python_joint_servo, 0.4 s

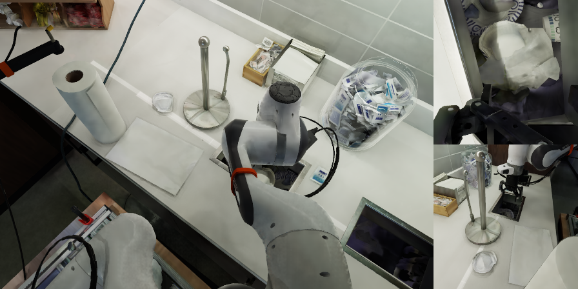R joints -88 57 85 -130 -68 116 -47, 511 -64 38, 0 0 -100, -99 15 0, 87. Camera 122 -180 853, 36 28 -89, 63 -78 1
arm.servo_j([-1.533, 1.002, 1.480, -2.273, -1.182, 2.030, -0.812])
arm.gripper.move(0.087)

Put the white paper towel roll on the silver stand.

arm.servo_j([-1.568, 0.989, 1.557, -2.324, -1.142, 2.008, -0.762])
arm.gripper.move(0.064)
